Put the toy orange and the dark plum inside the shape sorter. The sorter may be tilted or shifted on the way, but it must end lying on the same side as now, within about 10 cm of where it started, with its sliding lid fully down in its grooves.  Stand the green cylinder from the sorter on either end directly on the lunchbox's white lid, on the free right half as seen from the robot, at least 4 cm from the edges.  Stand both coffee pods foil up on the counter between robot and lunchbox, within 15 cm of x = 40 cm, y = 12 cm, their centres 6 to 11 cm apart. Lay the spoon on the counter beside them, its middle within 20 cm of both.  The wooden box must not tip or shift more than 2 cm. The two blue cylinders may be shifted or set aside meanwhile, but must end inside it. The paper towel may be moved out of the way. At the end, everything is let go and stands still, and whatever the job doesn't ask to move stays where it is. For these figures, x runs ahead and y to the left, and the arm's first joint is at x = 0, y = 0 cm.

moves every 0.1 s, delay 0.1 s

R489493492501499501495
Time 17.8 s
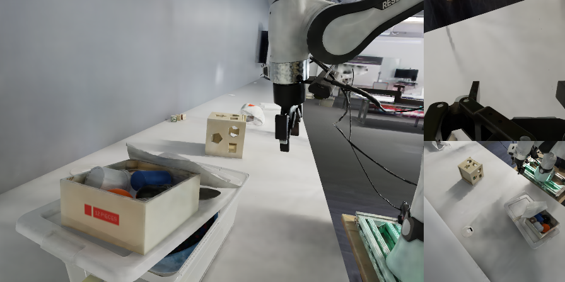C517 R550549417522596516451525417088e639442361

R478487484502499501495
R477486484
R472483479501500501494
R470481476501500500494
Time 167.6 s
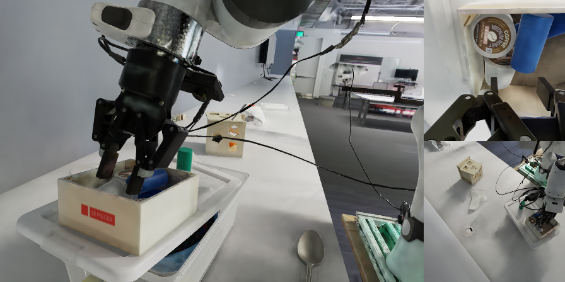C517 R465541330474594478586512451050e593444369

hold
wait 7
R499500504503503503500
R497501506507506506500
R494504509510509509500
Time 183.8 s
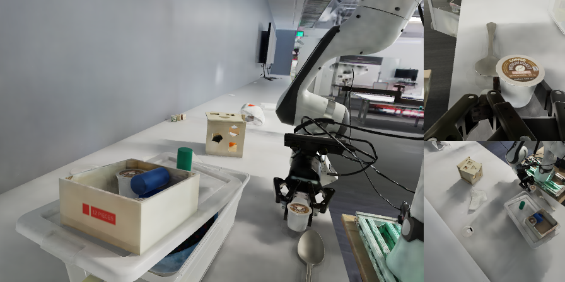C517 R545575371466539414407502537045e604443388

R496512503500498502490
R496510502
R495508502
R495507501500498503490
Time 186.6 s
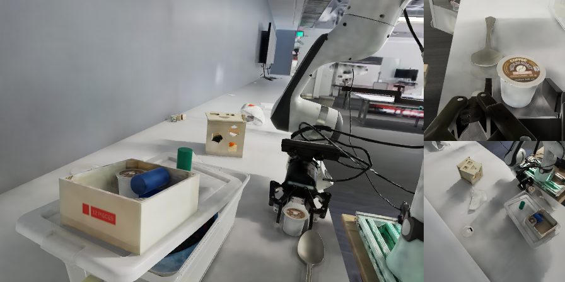C517 R544579372467537413407500536062e600444390

R505477513
R506457516
R506441517
R499428511503499497500
R493421504505497496500
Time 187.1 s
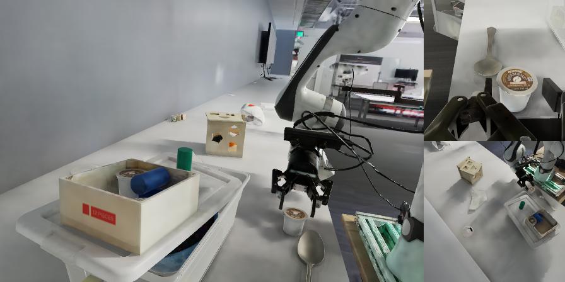C517 R545567376467536413406499535062e609442385

R480428492510492493490
R470437483514488491490
R460448476517484489487
R455456473518482488493
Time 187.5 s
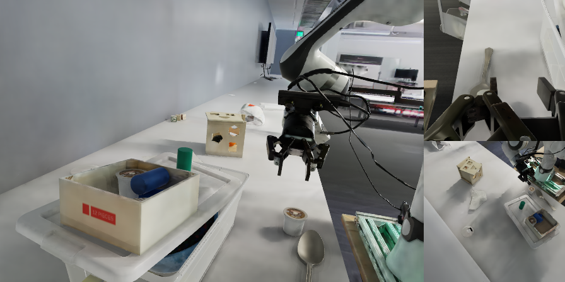C517 R537547373477546414403501526050e623440374

R456466476517484488488
R457473481517486490492
R462480487515489491495
R460483489515490492493
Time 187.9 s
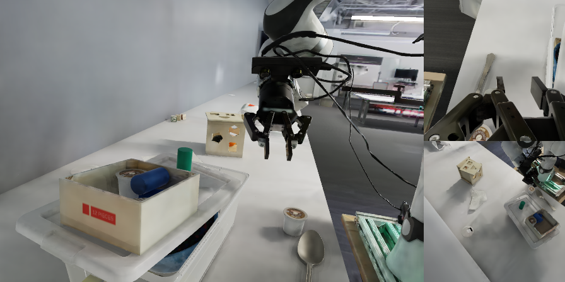C517 R526537364495560421401506510037e623439371

R458485489515490493493
R459487489514490494495
R456487487515490495492
R454488486516490496492
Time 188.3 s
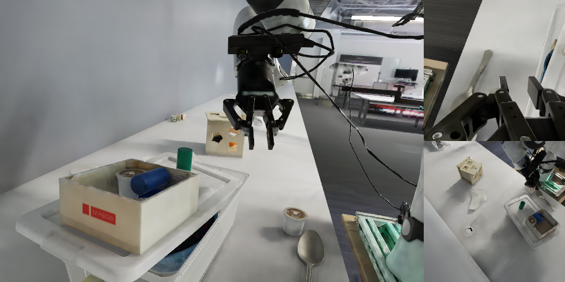C517 R516532360506571430400509500027e617440371

R457489488515491497494
R454490486516491498491
R451490486517491499491
R455492487515493500492
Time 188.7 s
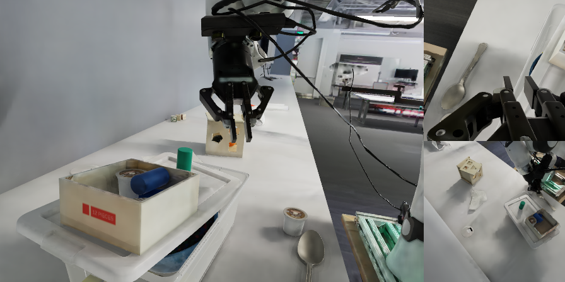C517 R506528356515580442401512491013e609440373

R451493485516492502492
R449495485517492503492
R454497487515493503494
R451498484516493506500
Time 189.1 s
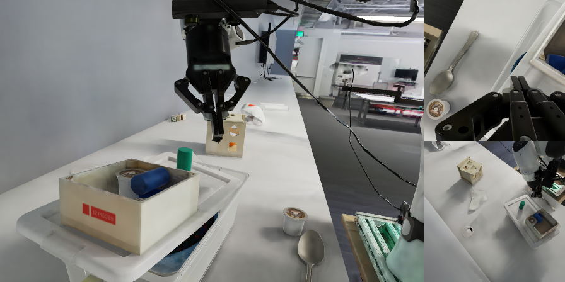C517 R496526352518588457402512482004e601442373

R448500483517493508500
R456501485514495507500
R455502483513494509490
R456504484513494510495
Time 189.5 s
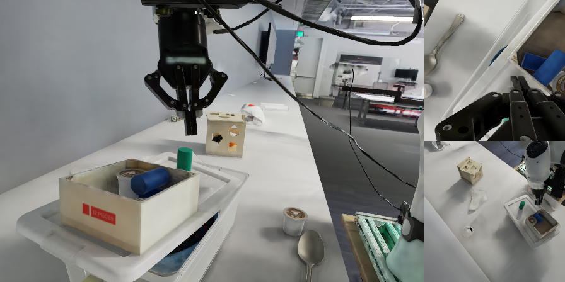C517 R486526348515595471403508475003e594444373

R460504486512495510500
R464506485509496509500
R468506486507497508500
R471507489506498508500
